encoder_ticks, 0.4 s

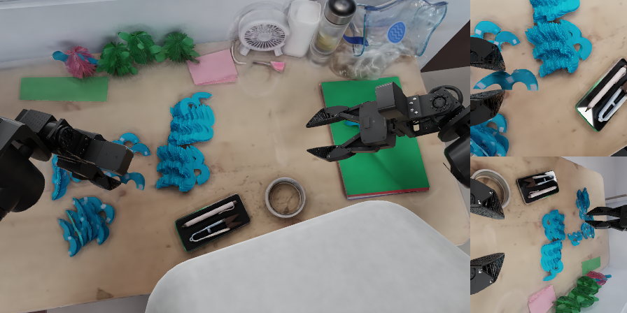R joints -10 -51 27 -103 -16 12 60, 381 -139 145, 7 78 -62, 100 -9 0, 49. L joints -18 61 -39 -105 -19 8 -75, 344 275 78, -11 -23 -97, -92 38 1, 27. Camera 151 34 920, 25 -2 -97, -6 -100 0
1932,1467,2358,879,1868,2188,2734,49,1843,2741,1600,851,1837,2143,1190,27

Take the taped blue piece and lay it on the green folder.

1932,1467,2358,879,1868,2188,2734,50,1786,2564,1535,763,1705,2402,1102,26
